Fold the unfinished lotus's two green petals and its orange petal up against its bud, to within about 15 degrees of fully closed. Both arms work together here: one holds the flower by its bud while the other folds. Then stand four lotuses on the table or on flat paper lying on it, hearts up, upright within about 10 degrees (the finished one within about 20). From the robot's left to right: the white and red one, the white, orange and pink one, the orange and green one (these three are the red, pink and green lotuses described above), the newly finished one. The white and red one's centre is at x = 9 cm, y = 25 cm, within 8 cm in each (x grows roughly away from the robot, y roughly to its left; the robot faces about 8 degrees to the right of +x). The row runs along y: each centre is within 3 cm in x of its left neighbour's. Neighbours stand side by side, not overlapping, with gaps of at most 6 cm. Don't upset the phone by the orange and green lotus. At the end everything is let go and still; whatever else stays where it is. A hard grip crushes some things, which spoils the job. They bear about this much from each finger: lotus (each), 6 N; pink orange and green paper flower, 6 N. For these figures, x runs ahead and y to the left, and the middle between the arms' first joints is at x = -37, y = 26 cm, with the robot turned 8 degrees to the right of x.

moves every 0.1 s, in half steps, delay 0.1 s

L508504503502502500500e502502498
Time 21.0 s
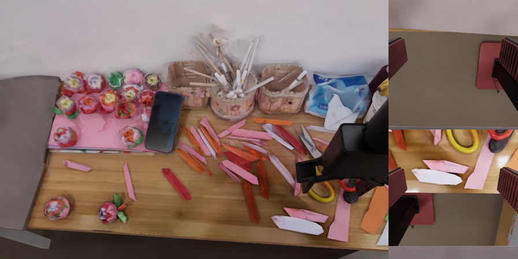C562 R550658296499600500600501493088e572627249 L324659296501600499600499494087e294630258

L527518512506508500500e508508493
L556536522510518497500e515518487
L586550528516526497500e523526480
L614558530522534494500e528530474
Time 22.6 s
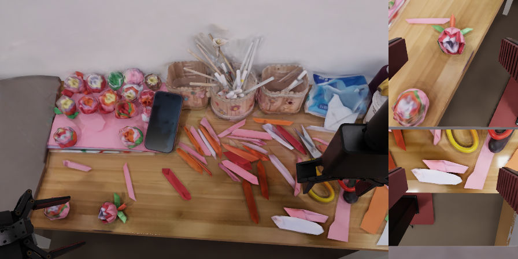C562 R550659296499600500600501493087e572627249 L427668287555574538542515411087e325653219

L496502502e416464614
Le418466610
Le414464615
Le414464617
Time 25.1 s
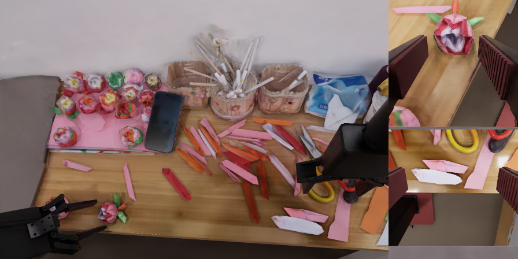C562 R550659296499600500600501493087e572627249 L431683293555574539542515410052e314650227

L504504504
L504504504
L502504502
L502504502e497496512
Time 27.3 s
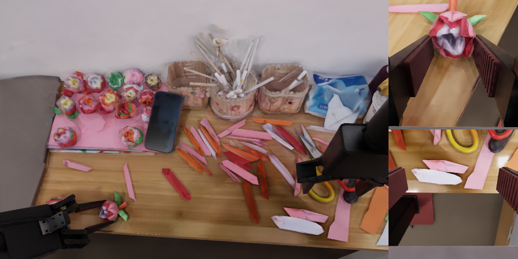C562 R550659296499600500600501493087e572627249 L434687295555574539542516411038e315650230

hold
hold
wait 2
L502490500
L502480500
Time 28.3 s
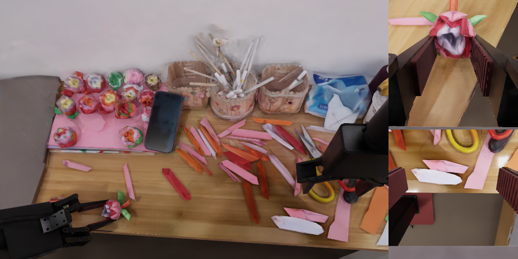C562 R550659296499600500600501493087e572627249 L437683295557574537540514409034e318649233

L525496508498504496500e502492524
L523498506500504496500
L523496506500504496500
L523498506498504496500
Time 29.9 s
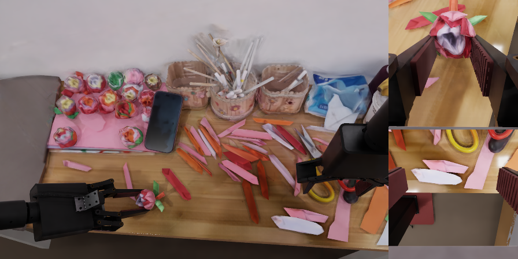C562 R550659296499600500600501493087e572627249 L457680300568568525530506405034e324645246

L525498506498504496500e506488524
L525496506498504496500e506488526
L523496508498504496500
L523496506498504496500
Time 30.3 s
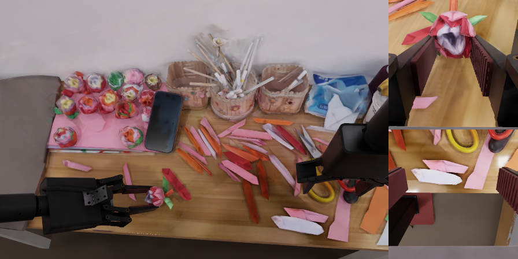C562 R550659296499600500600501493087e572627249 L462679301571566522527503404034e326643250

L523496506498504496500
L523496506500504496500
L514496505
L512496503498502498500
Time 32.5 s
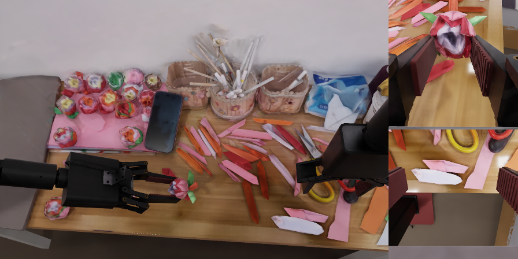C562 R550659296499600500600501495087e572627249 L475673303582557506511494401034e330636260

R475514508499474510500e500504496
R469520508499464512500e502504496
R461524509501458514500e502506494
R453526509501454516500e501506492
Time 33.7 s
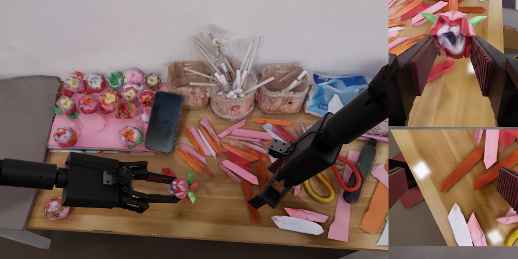C562 R515672302457590492542528587087e573631243 L475673304582557506511494401034e330636260

R434510503518460531500e501506490
R438506504518466531500e501506490
R444504506518470529500e501506490
R452502505518474527500e501506492
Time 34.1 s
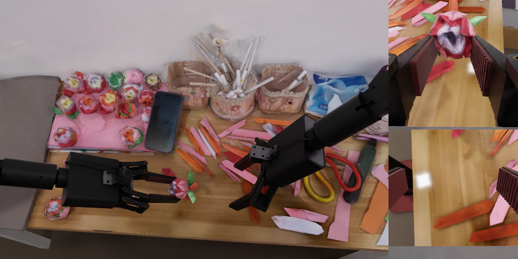C562 R503673303442581490512521597087e573632241 L475673304582557506511494401034e330636260

R458500507518478525500e501506492
R465500509516484521500e501504492
R471500508513488517500e500504494
R478500506511490513500e500504494
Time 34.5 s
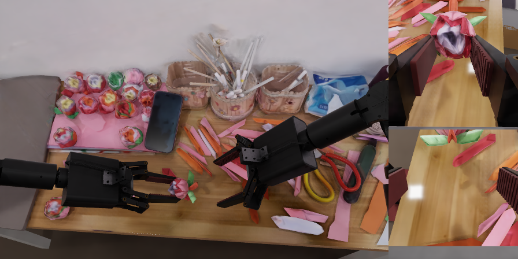C562 R495673305430571490494508600087e573633240 L475673304582557506511494401034e330636260

R484500505509494509500e500502496
R492500503504496506500e502502498
Re500500500
hold
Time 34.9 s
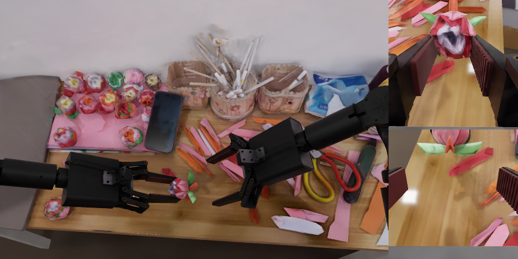C562 R492673306426567491489502599087e573634239 L475673304582557506511494401034e330636260

hold
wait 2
R492508497500500500460
R486514495500502500460
R481512493500502500461
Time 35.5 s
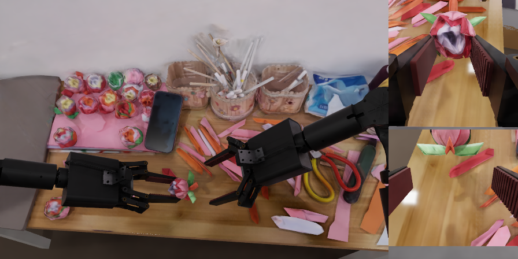C562 R491674306426567491489502599070e573634239 L475673304582557506511494401034e330636260

R479508493500500500480
R480498495
R480490497
R480486499
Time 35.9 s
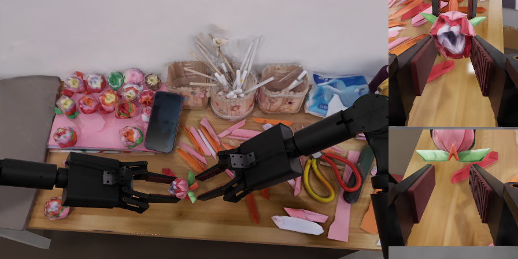C562 R487675305426567491490503599037e571636238 L475673304582557506511494401034e330636260

R480486497
R480488497
R482488497
R484488499
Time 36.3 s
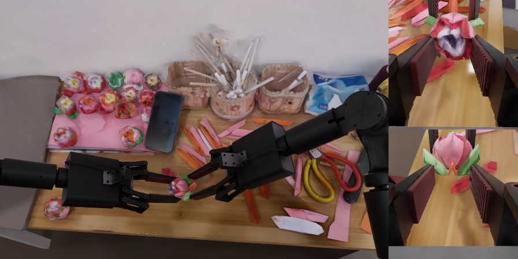C562 R483673304426567491490502599037e570636239 L475673304582557506511494401034e330636260

R484490499
R490494499
hold
R510498501
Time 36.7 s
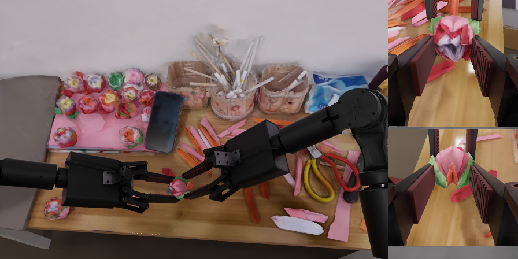C562 R481671304426567491490502599037e569636240 L475673304582557506511494401034e330636260

R520496503
R522502502
R522508502
R522512502
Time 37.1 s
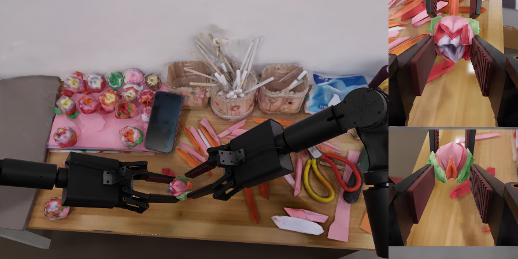C562 R484671304426566491490502599037e570635239 L475673304582557506511494401034e330636260

R520514501
R520514501
R520514503
R518512503498500500462
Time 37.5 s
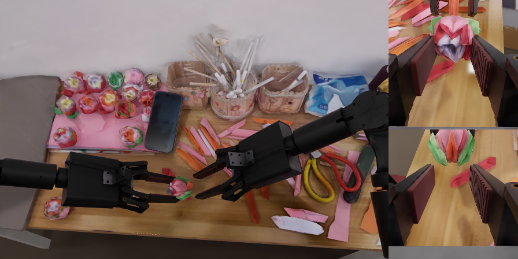C562 R487673305426566491490502599037e572635238 L475673304582557506511494401034e330636260

R518510501498500500462
R506506500500500500474
R496502498500502500493
R488494499
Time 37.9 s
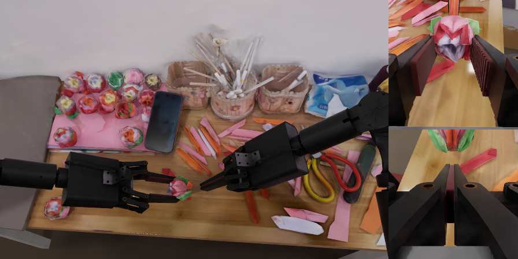C562 R490675305426566490490503599000e572635238 L475673304582557506511494401034e330636260

R484490499
R484488499
R484486499
R484486499
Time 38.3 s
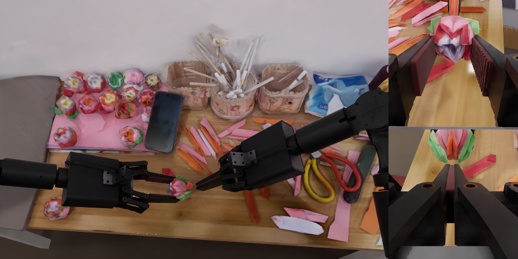C562 R487672305426566491490503599000e571635238 L475673304582557506511494401034e330636260

R484486497
R484488497
R486490499
R486492499
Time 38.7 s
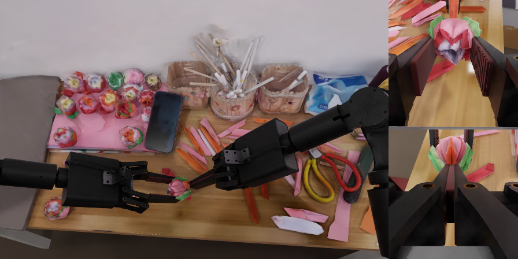C562 R484670305426567491491503600000e570635239 L475674304582557506511494401034e330636260

R486492499
R492494499
hold
R506494500
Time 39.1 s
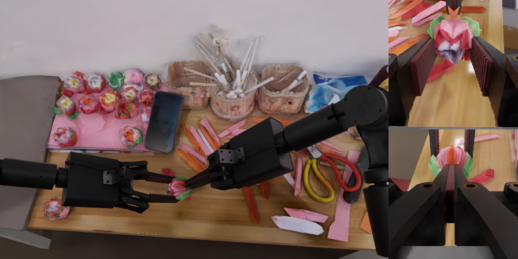C562 R482669304426567491490502600000e570635240 L475673304582557506511494401034e330636260

R514488501
R512492501500500500540
R508496501500500500540
R506498502500500500540
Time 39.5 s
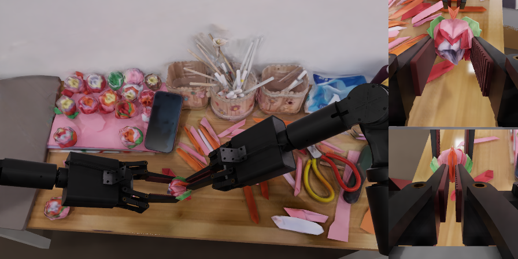C562 R483667304426566491490502599016e570635240 L475673304582557506511494401034e330636260

R504498502500500500540
R504498500500500500527
R506498500500500500516
R506498502
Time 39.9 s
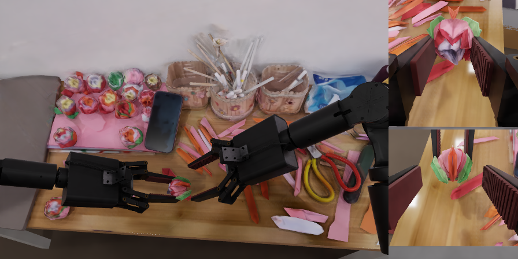C562 R484667305426566491490502599064e571634240 L475673304582557506511494401034e330636260

R504500502
R504500500
hold
hold
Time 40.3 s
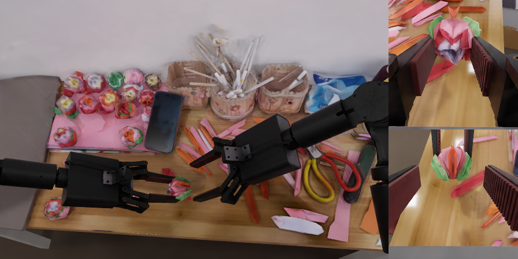C562 R485667305426566491490502599066e571634240 L475673304582557506511494401034e330636260

hold
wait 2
R496496500501498490488
R494494500503498480488
R494494500503498486491
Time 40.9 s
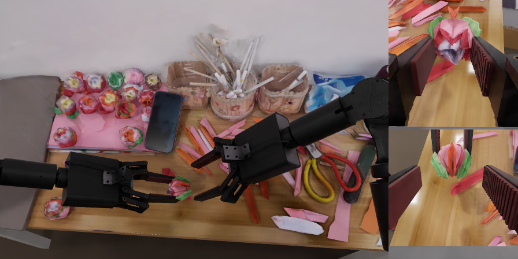C562 R485666305430571491490503599053e571632242 L475673304582557506511494401034e330636260

R494494500503498488487
R494496500503498484488
R494494500505498486491
R496494500503498486487
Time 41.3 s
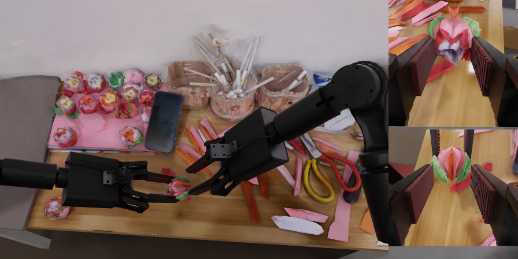C562 R484665305437577492489502599039e570629246 L475673304582557506511494401034e330636260

R496496500503498486488
R494494500503498488491
R494496500501498490500
R496496500501498490489
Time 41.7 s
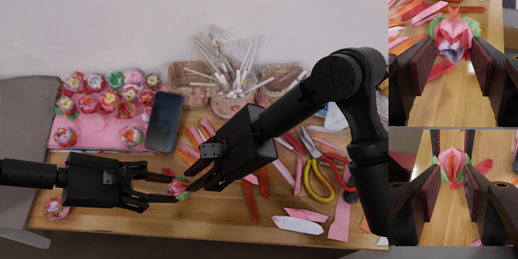C562 R483664305444583492488502599024e568626250 L475673304582557506511494401034e330636260

R496496500501500492488
R496496500501500492491
R496496500501498492500
R496496500501498492500
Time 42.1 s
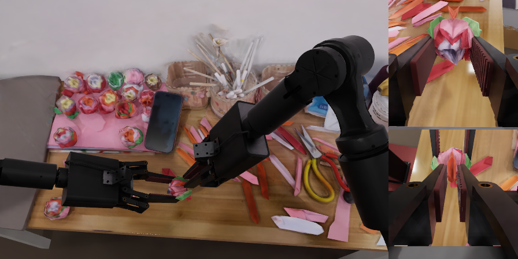C562 R482664305450586493488502599011e566624253 L475673304582557506511494401034e330636260

R496496500501500492500
R496496500501500492488
R496496500501498492488
R498498500501498492494
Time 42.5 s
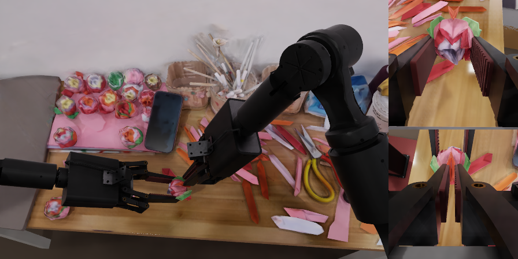C562 R482663305456589493488501599003e564622256 L475673304582557506511494401034e330636260

R496496500501500492500
R496496500501500492500
R496496500502498494500
hold
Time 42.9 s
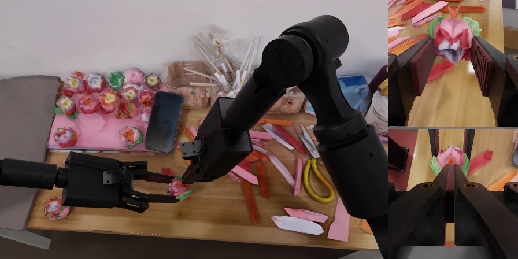C562 R482663305461592494487501599000e562620259 L475673304582557506511494401034e330636260

hold
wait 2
R498504500
R496504498
R494504498
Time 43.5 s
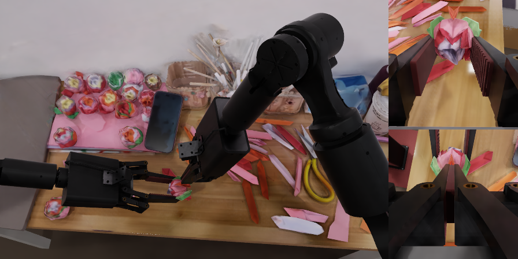C562 R481663305462592494487501599000e561619259 L475673304582557506511494401034e330636260

R494504498
R496504498
R498504498
R498504498
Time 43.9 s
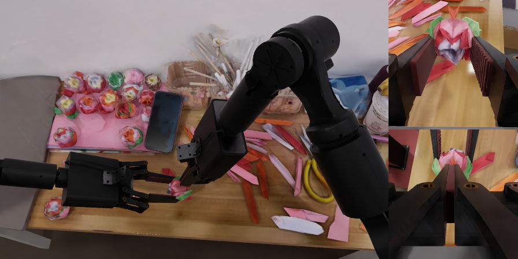C562 R481663304462592493486501599000e561620259 L475673304582557506511494401034e330636260

hold
R498502500
R496504500
R496504500
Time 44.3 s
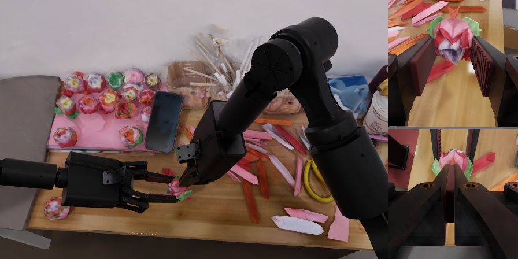C562 R480664304462592493486501599000e561620259 L475673304582557506511494401034e330636260

R498504498
R496504498
R496504500
R498504500
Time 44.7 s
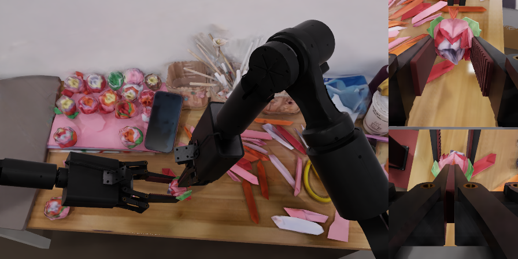C562 R479665304462592493486501599000e560620259 L475673304582557506511494401034e330636260

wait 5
R498502500
R496504500
R496504500
hold
